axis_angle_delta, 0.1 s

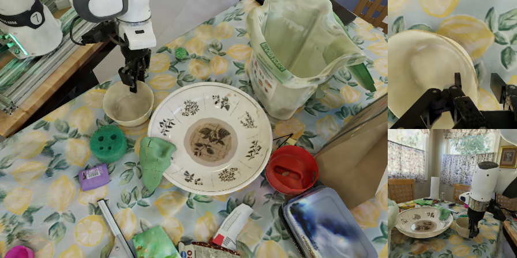R 373 6 49, 5 -29 -96, -12 95 -29, 43. Camera 748 -330 702, -21 39 -89, 88 48 0

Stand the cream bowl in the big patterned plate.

position: 0.5 -0.2 -0.1; rotation: -0.96 -0.29 0.01 0.1; gripper: 0.3
